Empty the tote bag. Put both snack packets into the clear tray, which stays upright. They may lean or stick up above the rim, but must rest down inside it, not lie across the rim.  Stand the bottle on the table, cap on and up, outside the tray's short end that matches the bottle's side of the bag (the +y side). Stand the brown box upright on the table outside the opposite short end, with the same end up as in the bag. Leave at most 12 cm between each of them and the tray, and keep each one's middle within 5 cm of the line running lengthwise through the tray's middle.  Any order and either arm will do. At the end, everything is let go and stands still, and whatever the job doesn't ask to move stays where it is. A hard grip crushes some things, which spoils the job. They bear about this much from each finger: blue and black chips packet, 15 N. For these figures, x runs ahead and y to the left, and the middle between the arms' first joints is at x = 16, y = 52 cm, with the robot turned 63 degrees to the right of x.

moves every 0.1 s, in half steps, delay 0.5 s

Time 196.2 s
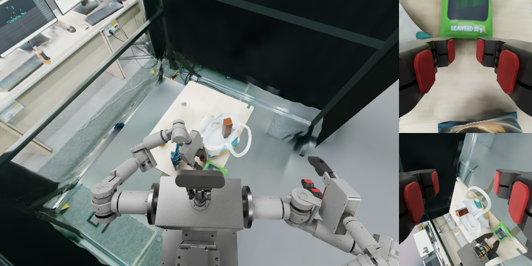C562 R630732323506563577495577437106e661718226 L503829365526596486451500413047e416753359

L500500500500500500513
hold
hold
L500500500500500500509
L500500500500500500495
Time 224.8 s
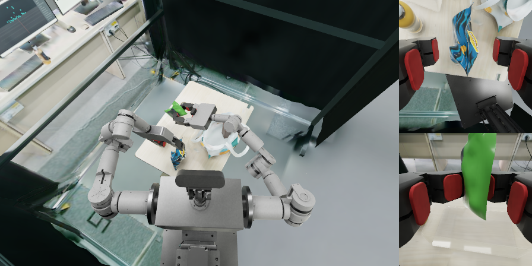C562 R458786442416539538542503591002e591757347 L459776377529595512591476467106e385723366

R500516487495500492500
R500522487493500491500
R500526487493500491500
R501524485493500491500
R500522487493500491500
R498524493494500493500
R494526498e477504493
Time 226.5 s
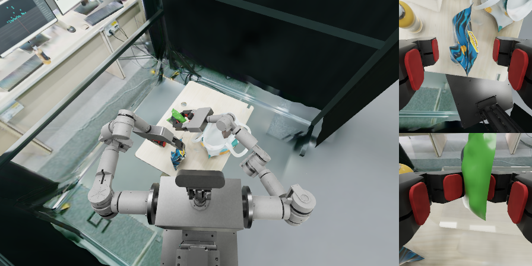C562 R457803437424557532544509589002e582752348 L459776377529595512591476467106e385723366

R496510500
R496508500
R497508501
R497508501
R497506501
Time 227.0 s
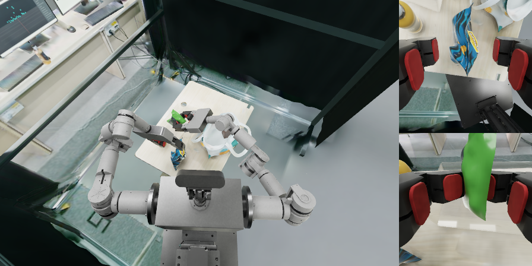C562 R457806437424558531544509589002e581751347 L459776377529595512591476467106e385723366

R497506501
R496504499
R498502499
R499504502e507494505
R497504501e507492505
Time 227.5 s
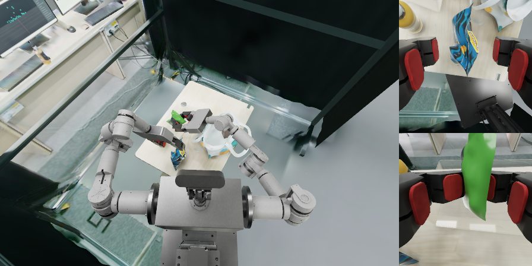C562 R456808437424557531544509589002e579751347 L459776377529595512591476467106e385723366

R500504500
R500504500
R500504500
R497502501
R497504501
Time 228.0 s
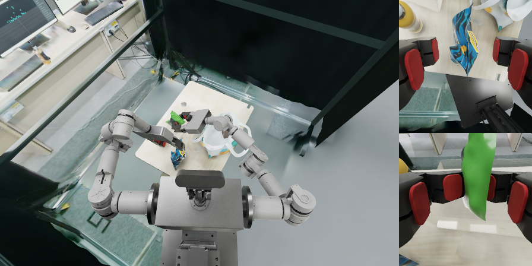C562 R454809436424557531543510590002e579750347 L459776377529595512591476467106e385723366

R500504500
R498504499
R498504499
R500502500
hold
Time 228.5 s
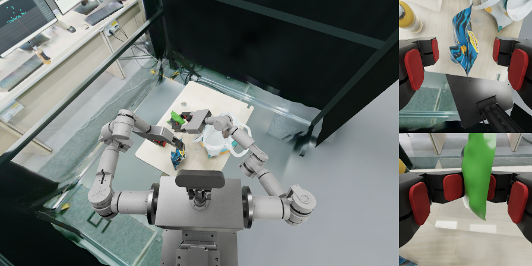C562 R455810438424557531544509589002e579750347 L459776377529595512591476467106e385723366

hold
hold
hold
R500502500500500500540
R500500500500500500540
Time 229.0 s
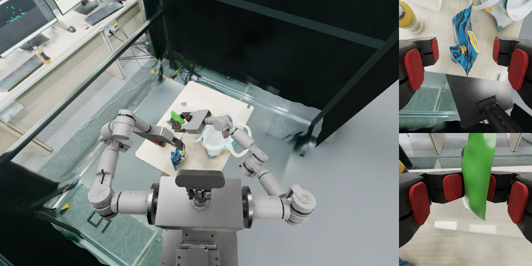C562 R455811438424557531544509589002e578750347 L459776377529595512591476467106e385723366

R500500500500500500540
R500500500500500500540
R500500500500500500540
R500500500500500500537
R500500500500500500508
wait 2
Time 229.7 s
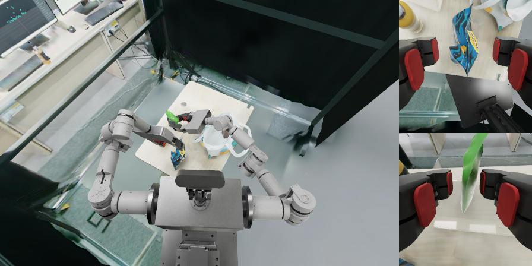C562 R455811438424557531544509589078e578750347 L459776377529595512591476467106e385723366

hold
R504490500
R511480498502502501500
R516478497504502501500e536520501
R511486500
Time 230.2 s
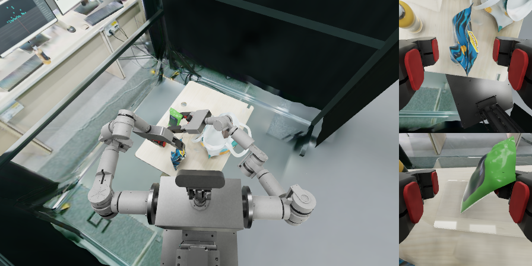C562 R455811438424557531544509589106e579750347 L459776377529595512591476467106e385723366

R511486500501500503500
R514480497
R516478497504502501500
R516476497
R511488500
R511488500501500503500
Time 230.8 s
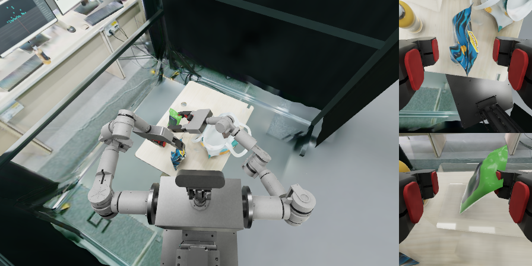C562 R456805437423555533544508590106e584753347 L459776377529595512591476467106e385723366

R512480496e508524490
R517478496503502503500e507526488
R518476498
R516480497502500501500
R511478493503500503500
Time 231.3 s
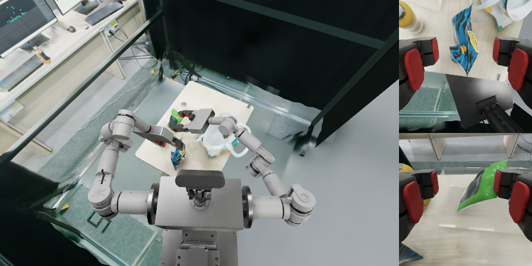C562 R459800436422553534544507590106e589756347 L459776377529595512591476467106e385723366

R513476494e497528484
R513476494503500503500
R513478494
R515478495504500501500
R515478493e495522485
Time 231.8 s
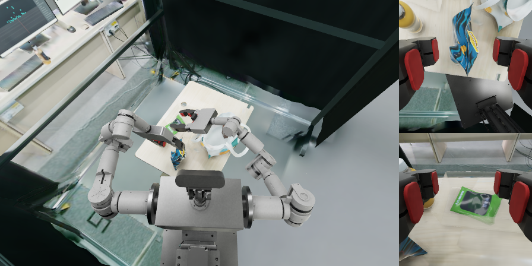C562 R463795435421551535544506589106e592759346 L459776377529595512591476467106e385723366

R512480496501502503500e490520486
R514480497503502503500
R513478494
R515478495504500501500
R515476495e493514489
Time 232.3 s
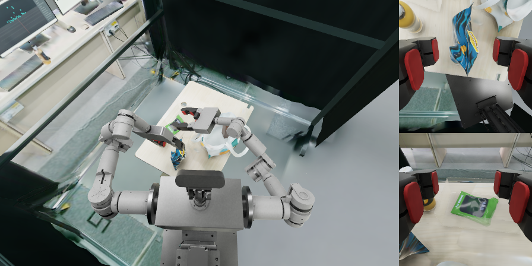C562 R466788433420548537544504589106e593764343 L459776377529595512591476467106e385723366

R515478495503500503500e490516488
R511480498
R505492498
hold
hold
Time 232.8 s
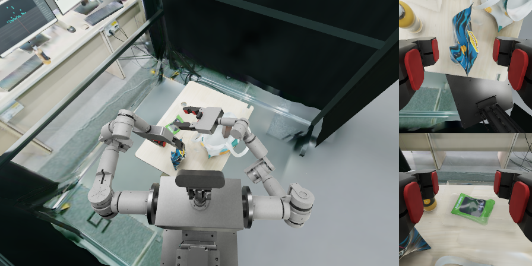C562 R470782432420545539545503589106e593767341 L459776377529595512591476467106e385723366

hold
R506500500e504502500
R527502502497500501500e521502501
R554504503496500500500e542500503
R581504505494502500500e562498504
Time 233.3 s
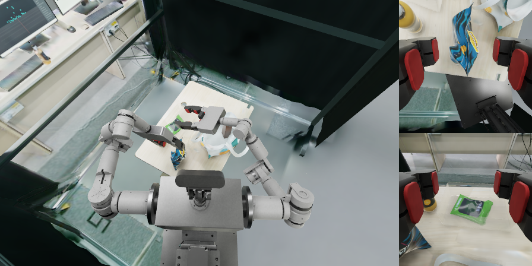C562 R472780431419544539545502589106e593769340 L459776377529595512591476467106e385723366

R603500500491500501500e580494504
R620492494491500501500e594490499
R632480484493498502500e605486493
R647470474495498502500e618480482
R645454454497496503500e622474471
R647446440497494501500e623468463
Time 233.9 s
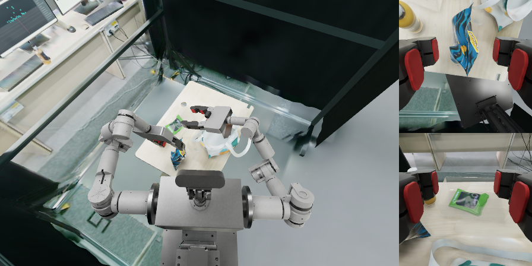C562 R487780431419545537545508589106e606768340 L459776377529595512591476467106e385723366

R643440421499494502500e621462451
R638432407502494501500e618460436
R625430389504490500500e610452428
R613436382506490496500e598450421
R597440374507490494500e585452417
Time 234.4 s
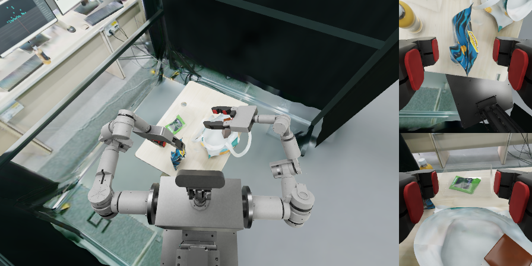C562 R525771422417546532542512590106e634762334 L459776377529595512591476467106e385723366

R580444368508488495500e573454414
R564456375507488494500e558458415
R551466382505490493500e547460421
R537474396505492493500e535468430
R527482416504492495500e524476443
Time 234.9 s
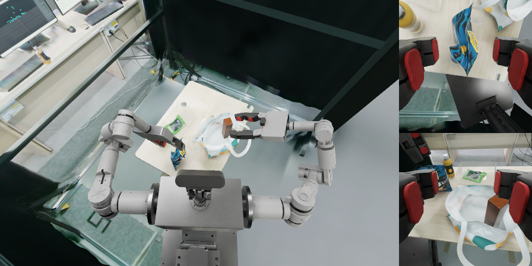C562 R554754396415545528535509593106e660752319 L459776377529595512591476467106e385723366

R519490439503494497500e515482459
R510494463e507490475
R503498486e503494493
hold
hold
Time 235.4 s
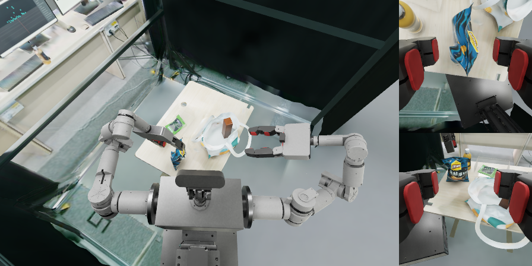C562 R569744363415549521525501597106e673742299 L459776377529595512591476467106e385723366

hold
hold
L506510502501500503500
L511520506503498503500
L512524509503496503500
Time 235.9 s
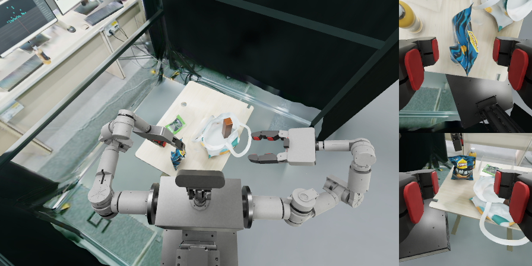C562 R570743359415549521524500597106e675740294 L459776377529595512591476467106e385723366

L509518505
L506516507501498503500e523516502
L508522507e525520503
L512524509501498503500
L511524511502498505500
L509524510
L510524508501498503500
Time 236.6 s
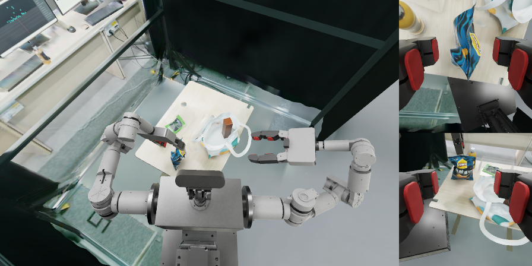C562 R570743359415549521524500597106e675740294 L461780379526595515593480469106e388726367

L507516505
L506516507
L505522508
L507526511
L507526511e510530495
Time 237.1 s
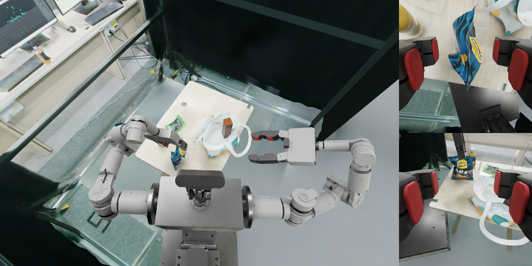C562 R570743359415549521524500597106e675740294 L463787381522596517594483470106e392730367

L505526510e513532494
L507526511
L505522508
L505520508
L505520508
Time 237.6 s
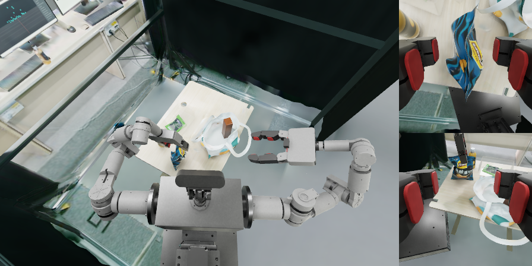C562 R570743359415549521524500597106e675740294 L465792383522596517594483471106e393733366

L504518506
L504518506e508522495
L504516506e511522493
L502514505
L502512505
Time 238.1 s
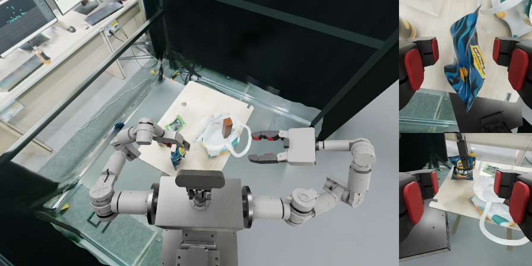C562 R570743359415549521524500597106e675740294 L466798386522596517594483471106e394740365

L502510505
L502508505
L503508503
L501508503e508514496
L501506503e510514497
